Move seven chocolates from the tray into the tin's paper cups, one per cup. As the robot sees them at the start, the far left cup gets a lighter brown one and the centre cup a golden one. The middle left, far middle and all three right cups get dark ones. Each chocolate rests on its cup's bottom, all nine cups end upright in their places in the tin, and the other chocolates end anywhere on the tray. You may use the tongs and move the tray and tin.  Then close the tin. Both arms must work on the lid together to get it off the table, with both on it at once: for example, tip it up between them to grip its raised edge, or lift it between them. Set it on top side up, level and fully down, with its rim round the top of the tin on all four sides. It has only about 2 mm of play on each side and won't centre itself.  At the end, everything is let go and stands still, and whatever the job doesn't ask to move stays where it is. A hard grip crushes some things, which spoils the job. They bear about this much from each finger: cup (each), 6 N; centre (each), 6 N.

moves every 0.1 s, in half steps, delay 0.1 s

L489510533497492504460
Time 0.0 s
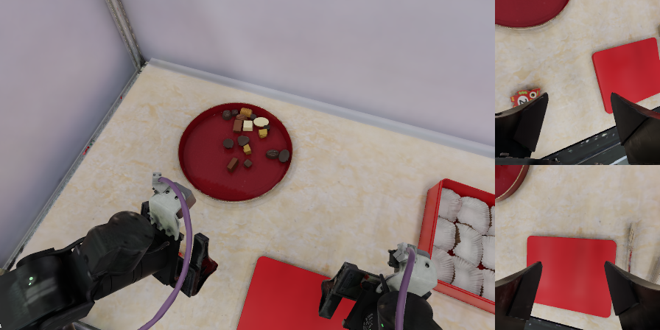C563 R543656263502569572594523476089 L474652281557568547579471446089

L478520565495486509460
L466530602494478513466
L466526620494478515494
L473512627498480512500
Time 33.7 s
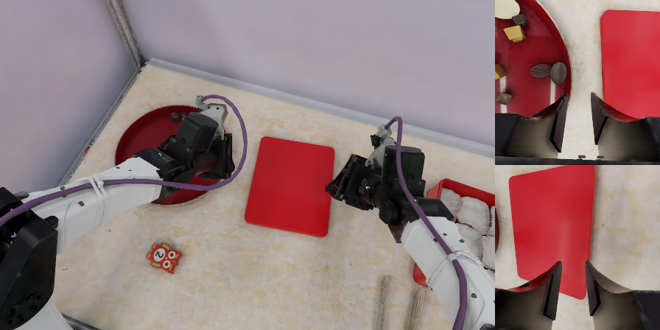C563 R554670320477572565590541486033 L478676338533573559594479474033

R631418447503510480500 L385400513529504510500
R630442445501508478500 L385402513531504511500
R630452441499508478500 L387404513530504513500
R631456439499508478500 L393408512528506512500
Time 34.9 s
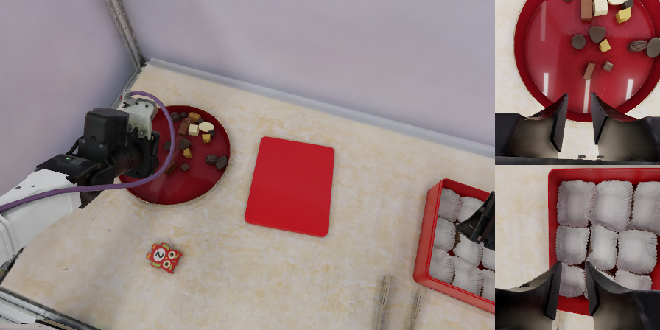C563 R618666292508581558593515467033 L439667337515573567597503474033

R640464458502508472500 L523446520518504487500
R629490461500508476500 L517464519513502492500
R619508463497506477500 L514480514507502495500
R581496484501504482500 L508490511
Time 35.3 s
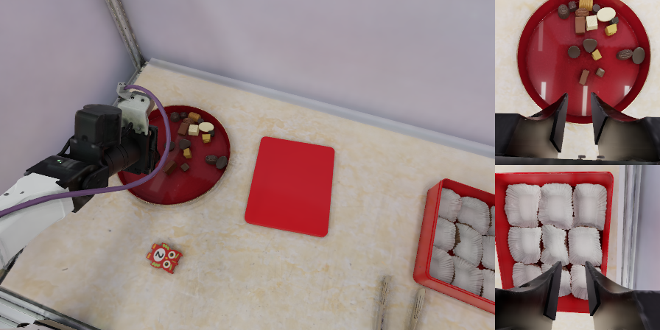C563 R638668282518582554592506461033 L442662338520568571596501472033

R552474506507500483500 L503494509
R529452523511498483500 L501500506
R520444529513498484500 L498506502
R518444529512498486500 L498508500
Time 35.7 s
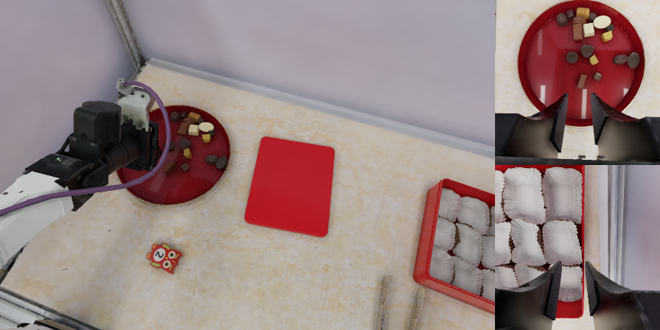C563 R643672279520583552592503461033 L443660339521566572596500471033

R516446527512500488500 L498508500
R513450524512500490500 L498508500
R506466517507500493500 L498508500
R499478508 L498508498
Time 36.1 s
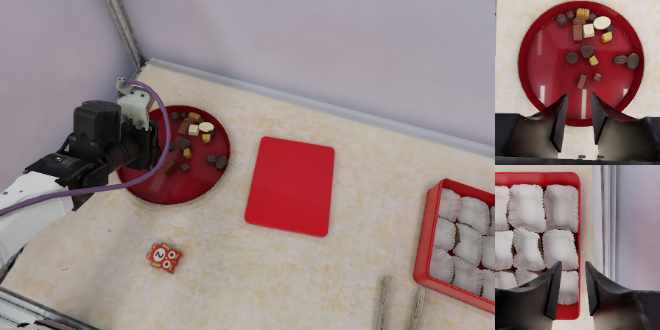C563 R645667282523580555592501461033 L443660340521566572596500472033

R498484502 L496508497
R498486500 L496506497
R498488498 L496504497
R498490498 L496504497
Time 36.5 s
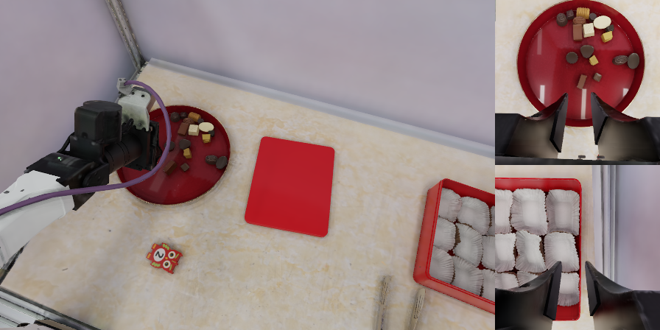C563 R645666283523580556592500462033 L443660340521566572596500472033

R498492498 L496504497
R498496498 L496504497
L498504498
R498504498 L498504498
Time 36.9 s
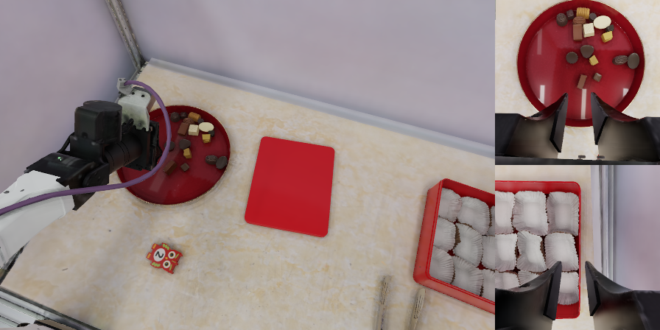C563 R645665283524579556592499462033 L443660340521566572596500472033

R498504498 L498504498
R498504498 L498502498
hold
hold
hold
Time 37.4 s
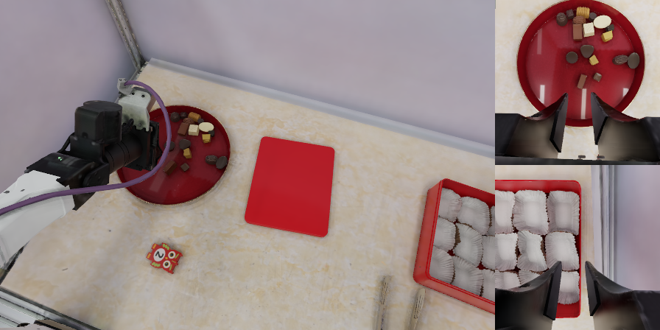C563 R645665282524579556592500461033 L443660340521566572596500472033

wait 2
R510518498
R519534497
R519534497
R516548500
R514562498
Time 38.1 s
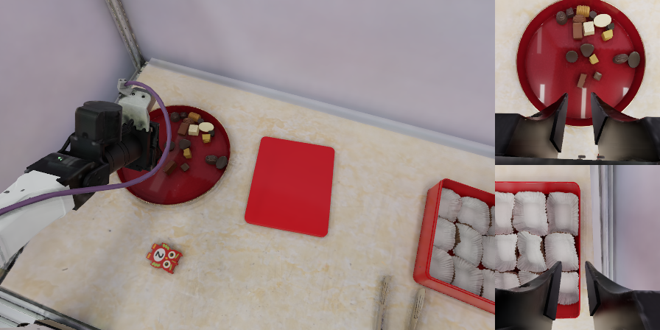C563 R646664283525578557592499461033 L443660339521567571596500472033

R510572498
R505576495495498503500
R501580492495498505500
R499576492495496505500
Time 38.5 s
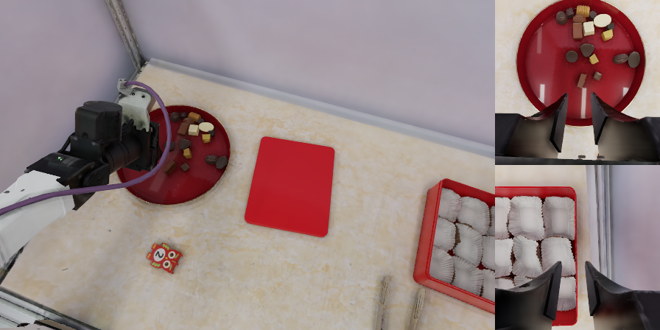C563 R647667283526577558592498461033 L443660339521567571596500472033

R501572492495498505500
R499574492495498505500
R500576490495498505500
R498576490493496507500
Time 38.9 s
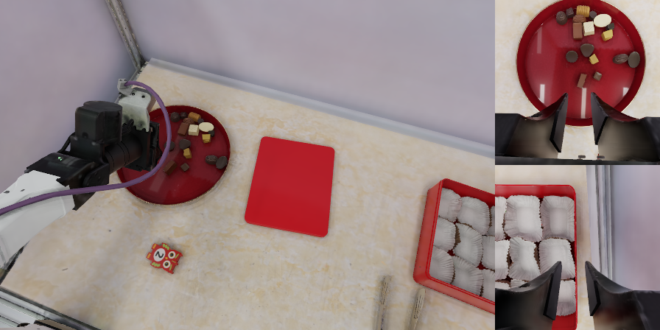C563 R647669284527577558592498461033 L443660339521567571596500472033

R498568490493496507500
R498562490493496507500
R498554490495498505500
R498550490495498505500
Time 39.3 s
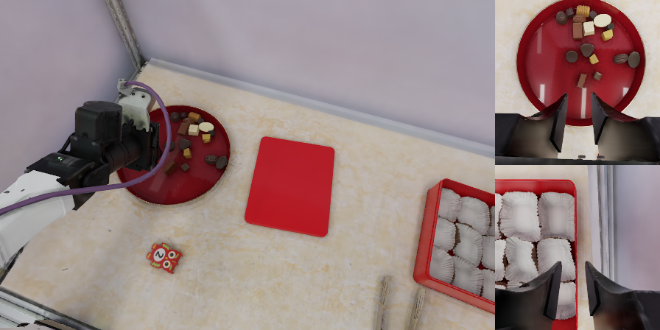C563 R647672284526577558592498461033 L443660339521567571596500472033

R498552490495498505500
R496552487495496505500
R496550489495498505500
R495536493495496505500
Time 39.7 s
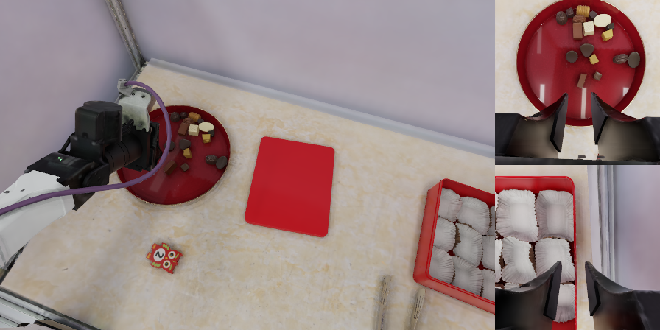C563 R647676282525579557592499460033 L443660339521567571596500472033

R498514500
R499496504
R501488504
R501488504
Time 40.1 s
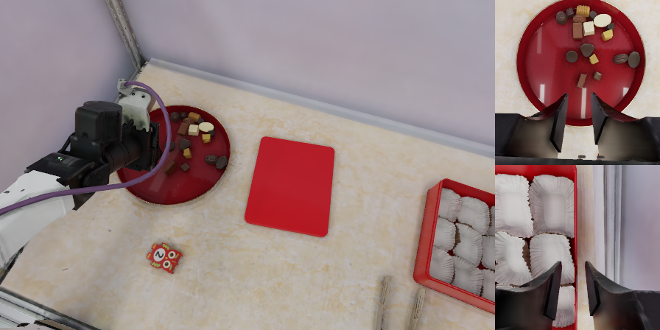C563 R646679282523580556592500462033 L443660339521567571596500472033

R502488502
R504488503
R504488503
R504490503
R504490503
R502490502
R502490502
R500494500
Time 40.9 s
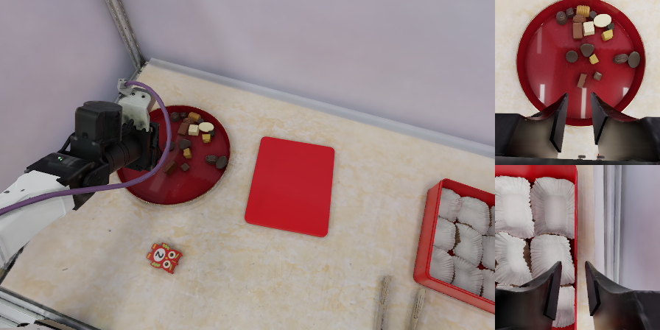C563 R647679282523579556593500462033 L443660339521567571596500472033

R500494500
hold
hold
hold
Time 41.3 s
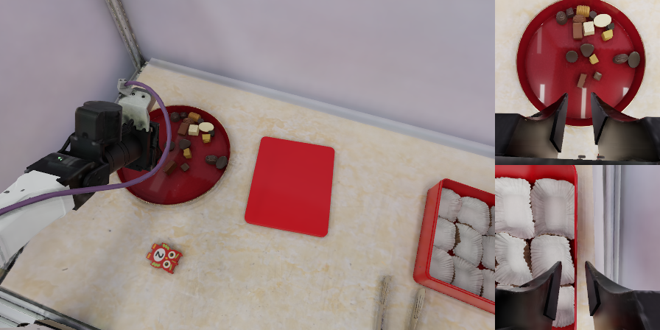C563 R647679282523579556593500462033 L443660339521567571596500472033

hold
R500498500500502498466
R500498500500502498466
R500498500500502498479
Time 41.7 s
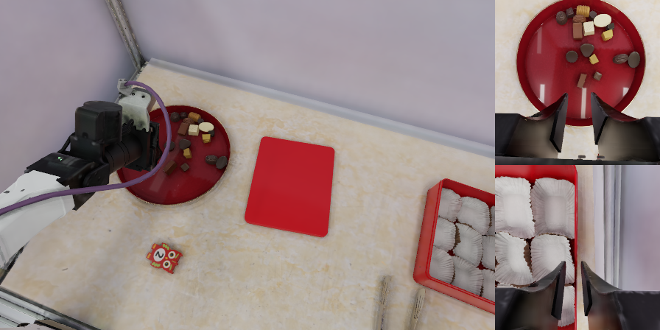C563 R647679282523580556593500462003 L443660339521567571596500472033

hold
hold
hold
hold
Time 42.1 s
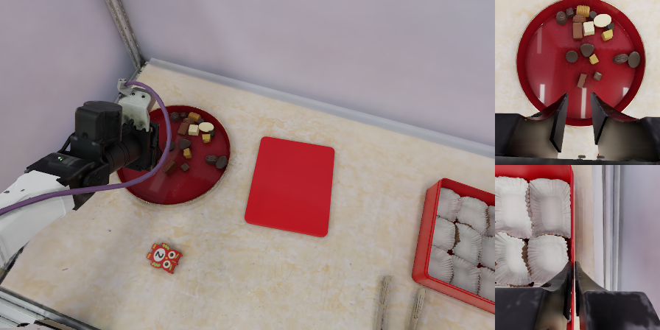C563 R647679282523580556592499462004 L443660339521567571596500472033

hold
hold
hold
R500474498
R500452500
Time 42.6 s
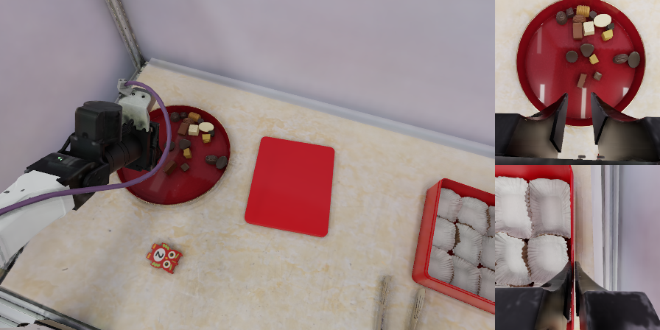C563 R647679282524580556592499461004 L443660339521567571596500472033

R500420500
R501390504
R493362509506498499497
R477348507509498497497
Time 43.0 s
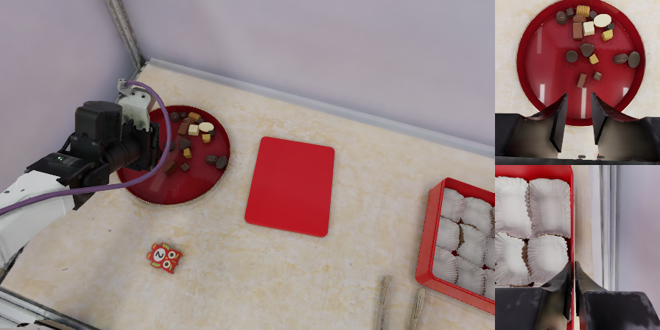C563 R647672281524581554592499461004 L443660339521567571596500472033

R442386497506496501497
R414428491504496503497
R396466490501494506497
R414498493497496508497
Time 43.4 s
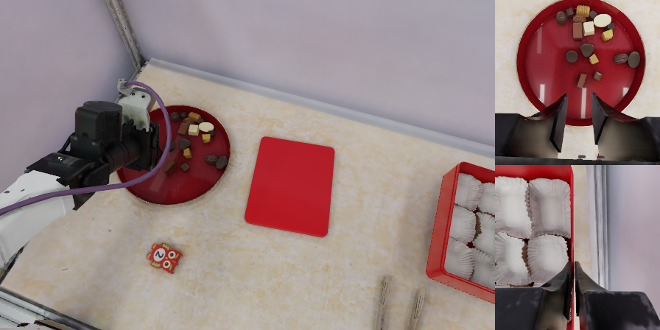C563 R641654280526578557592497462004 L443660339521567571596500472033

R422508494499498508497
R428508495
R414506491501500504497
R433492502
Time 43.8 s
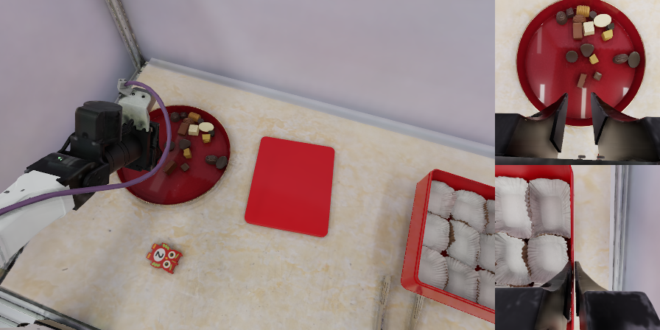C563 R626657276522582554593499464004 L443660339521567571596500472033

R434482508509498497497
R434484508509500497497
R421496500
R435498504
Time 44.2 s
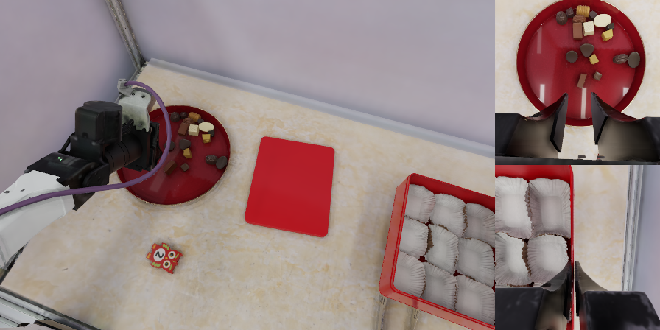C563 R616655275522580555594498465004 L443660339521567571596500472033

R437496505506500501497
R437498505506502501497
R423502499
R433500504504500503497
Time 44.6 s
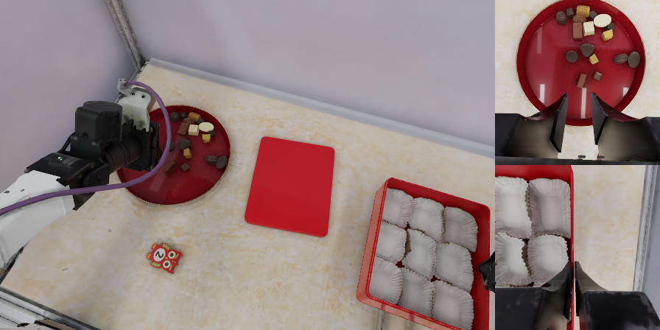C563 R602655272522580555594497467004 L443660339521567571596500472033

R434496506506500503497
R435500502
R420508496502502502497
R431506502
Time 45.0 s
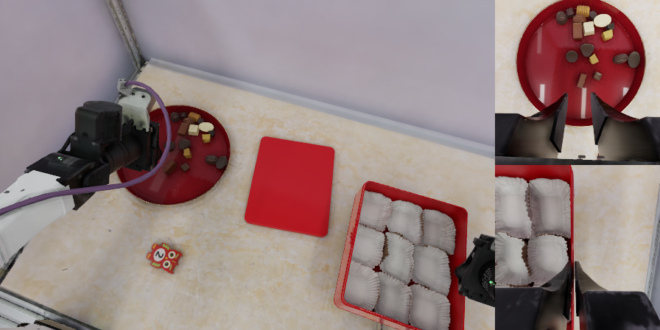C563 R591655271521580556595497469004 L443660339521567571596500472033

R435502502
R435504500504504503497
R422512494
R434508498
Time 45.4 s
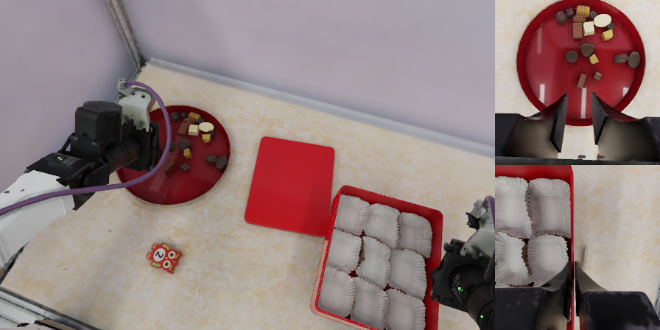C563 R579655269520579558596497471004 L443660339521567571596500472033

R433506500
R434508498500506502497
R422512492498506500497
R434512494
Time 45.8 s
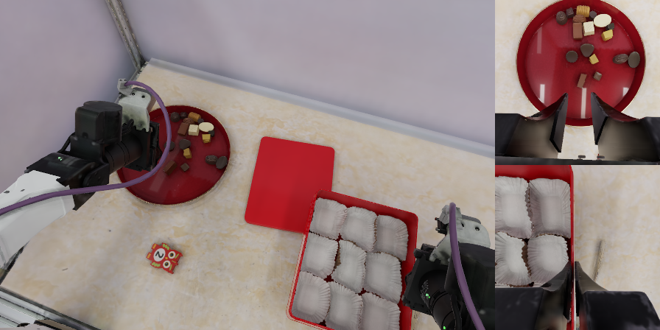C563 R567655268518579559596497473004 L443660339521567571596500472033

R436512492500506502497
R438512493500508500497
R427514491500508500497
R436512494500506500497
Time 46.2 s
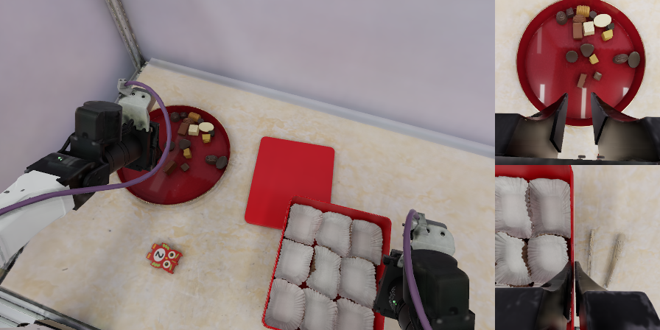C563 R557656266517579559597498475004 L443660339521567571596500472033

R438514495500508502497
R440514493498510500497
R428516493498510498497
R438516497498508498497
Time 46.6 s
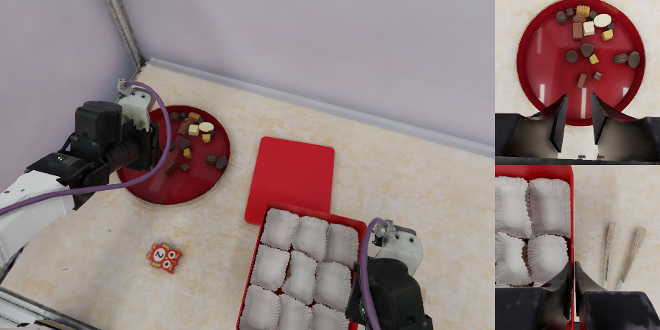C563 R544656263515578560597499477004 L443660339521567571596500472033

R438518499498508498497
R437512503498510498497
R423508502501510496497
R432504508502508498497
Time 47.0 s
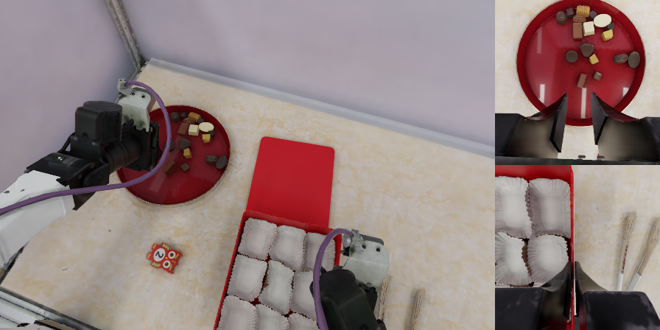C563 R533660260515580558598497479004 L443660339521567571596500472033

R435510512504510499497
R441518515506512499497
R435526514507510497497
R445542516507508497497
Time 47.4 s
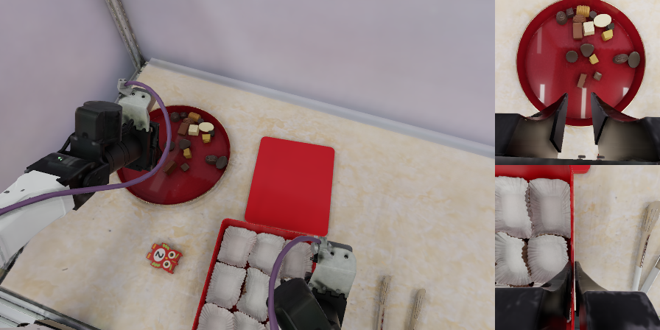C563 R524664258515581557598496479004 L443660339521567571596500472033

R464544523510508500497
R485542530512510502497
R496536528510510500497
R499538522507508497497
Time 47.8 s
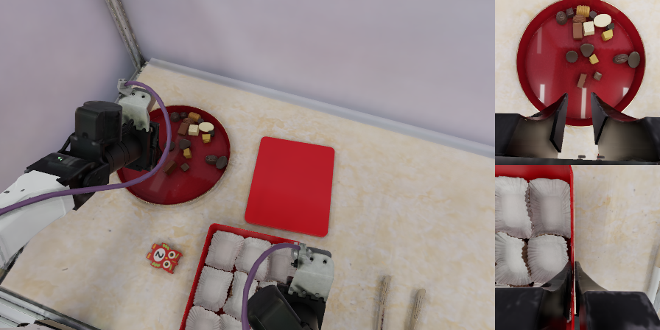C563 R520670258514580558598498478004 L443660339521567571596500472033

R499536522507508495497
R499538520507506495497
R501536518505506495497
R502532516505506495497
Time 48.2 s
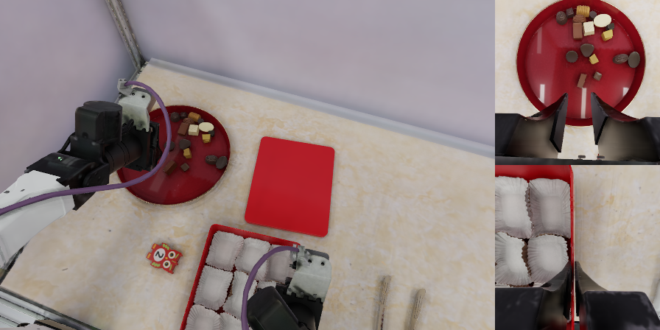C563 R519674258514580558598499478004 L443660339521567571596500472033

R501530518505506495497
R502530516505506495497
R502532516503506494497
R504526515503506494497
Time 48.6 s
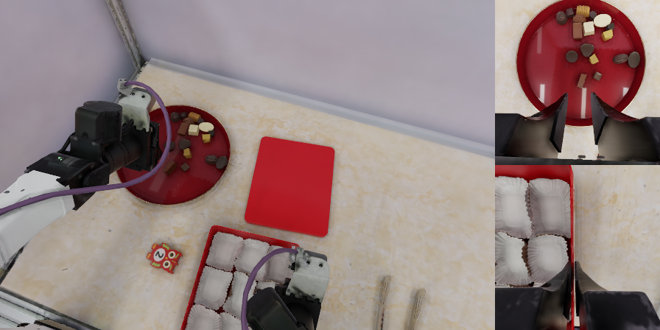C563 R519676258514580559598499478004 L443660339521567571596500472033

R504520515503506494497
R504516515505506495497
R504514515503506494497
R504514515503506494497
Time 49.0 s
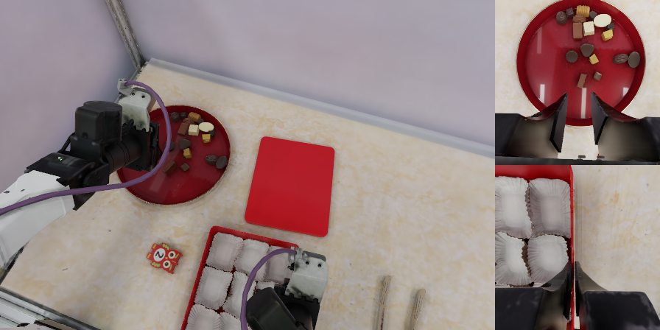C563 R519677259514580559598499478004 L443660339521567571596500472033

R504514513503506494497
R504510513503506494497
R502502510505504497497
R505500507
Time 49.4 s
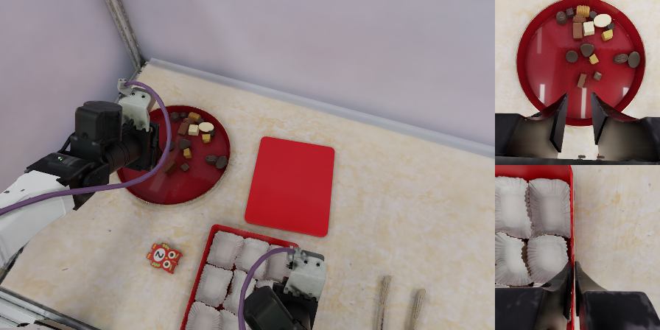C563 R519679260516579559597498476004 L443660339521567571596500472033

R505500505
R504500503
hold
hold
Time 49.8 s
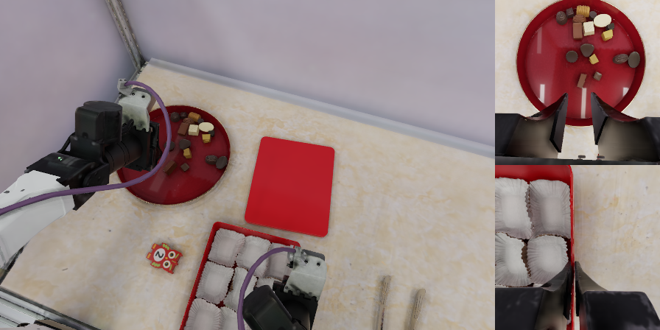C563 R519679261517578560597498475004 L443660339521567571596500472033

hold
hold
R500500498498498500529 L504508501496488497527
R502500498498500500529 L508516503490476497527
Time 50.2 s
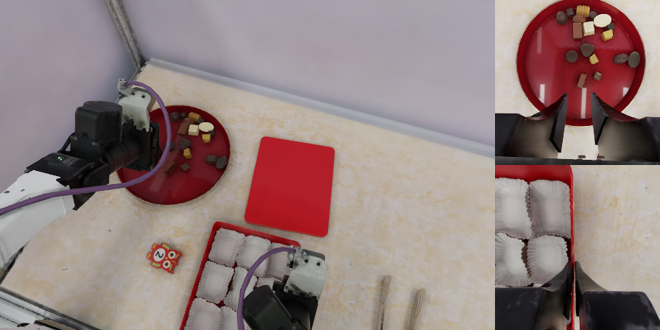C563 R519679261517578560597498475006 L443660339521567571596500472040

R501500496498498500525 L512524504483464495519
R499500496 L515532506477456494500
R499482496 L512538504472450496500
R501464496 L506540499470446496500
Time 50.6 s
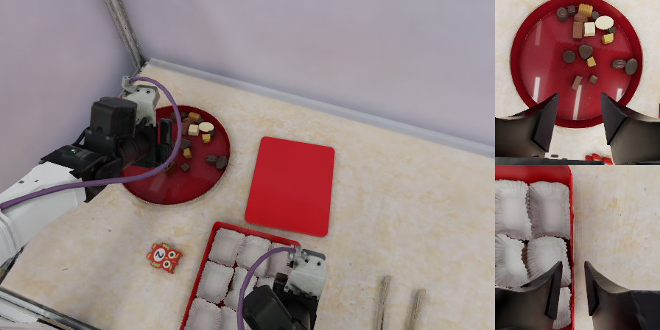C563 R519679261518577561597498475031 L446663341513571569599495487060

R499446494 L503542494470444496500
R501436492 L501542490470442497500
R509416493 L502542488470442497500
R516402498494496497500 L502542488470442497500
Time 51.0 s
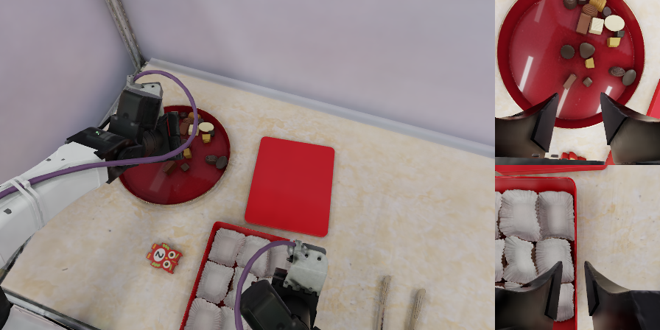C563 R518672262517577561597499475031 L448667343502578562599491508060

R546422529494490497500 L500544486468442499500
R572450557493484495500 L498544484468442499500
R594486577491478495500 L499544482467444501500
R586498590492470497500 L499544478467444501500
